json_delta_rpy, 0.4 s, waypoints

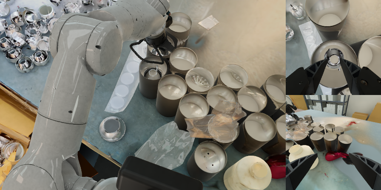R 255 -422 245, 76 29 -58, 36 -93 1, 89. L 582 161 131, 24 -9 -97, -34 -94 0, 44. Camera -2 1 989, 41 16 -90, 36 -93 0

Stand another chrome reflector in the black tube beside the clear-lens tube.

{"left": {"position": {"x": 0.2, "y": -0.9, "z": 67.3}, "rotation": {"roll": -0.4, "pitch": -0.1, "yaw": 0.0}, "grip": 0.49}}
